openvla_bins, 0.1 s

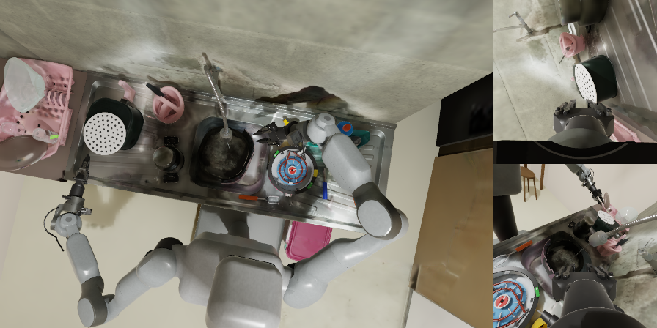R 40 -106 1244, -68 5 73, -45 -81 -37, 31. L -671 -26 1318, 15 -94 31, -34 24 91, 30. Camera 1490, 0 -9 -100

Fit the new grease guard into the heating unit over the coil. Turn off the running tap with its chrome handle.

120 114 114 112 111 144 86 134 128 135 142 150 127 85
